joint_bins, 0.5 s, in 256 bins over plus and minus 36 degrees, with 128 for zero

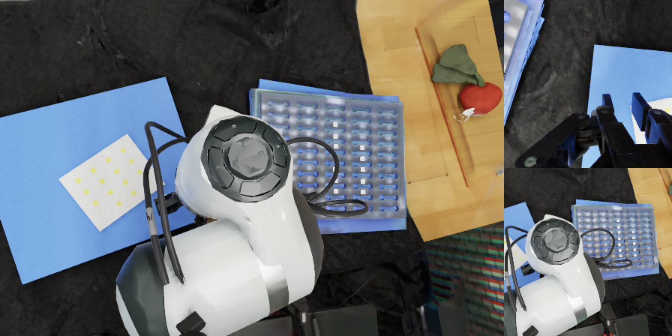R joints -1 12 21 -136 -5 144 -5, 461 169 102, -4 1 -100, -49 87 3, 21. Camera 448 238 720, 10 -25 -96, 5 -96 26

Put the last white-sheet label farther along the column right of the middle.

160 152 134 144 107 132 156 64
